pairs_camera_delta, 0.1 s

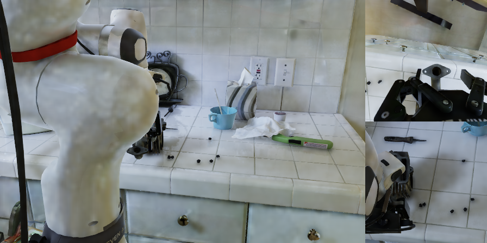R -127 72 877, 0 94 33, -100 -1 5, 83. Camera 429, 0 -94 -34

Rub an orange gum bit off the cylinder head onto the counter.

position x=+0 y=-4 z=+7 rotation rx=-0.1 ry=+0.1 rz=+0.1 grip=-1
